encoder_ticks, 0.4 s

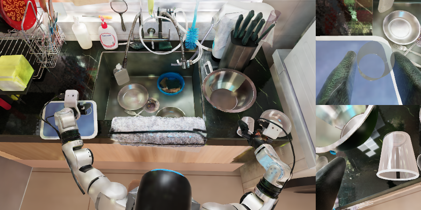R joints -22 -52 -31 3 83 72 -20, 356 -303 102, 85 8 -51, -16 -90 -40, 77. L joints -48 61 3 49 -16 53 -39, 372 417 63, 71 8 -70, 12 -99 1, 39. Camera -5 -6 862, 47 10 -88, 15 -99 -3
1795,1455,1695,2081,2990,2873,1816,77,1507,2739,2084,2606,1865,2652,1608,39

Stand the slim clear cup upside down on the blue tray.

1807,1422,1715,2095,2946,2870,1841,78,1521,2733,2100,2603,1863,2646,1631,0
